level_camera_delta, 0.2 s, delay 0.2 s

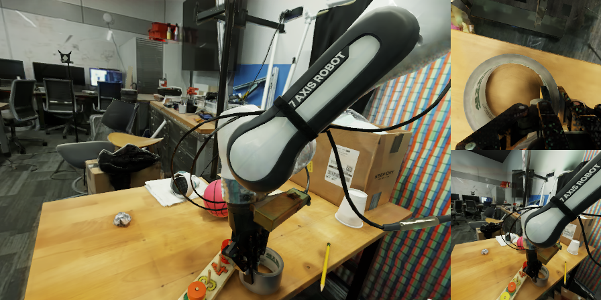R 93 378 359, 19 96 -19, -69 -1 -73, 9. Camera 418, 3 30 95, 99 -10 0

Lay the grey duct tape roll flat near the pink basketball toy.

R544475550501480501491
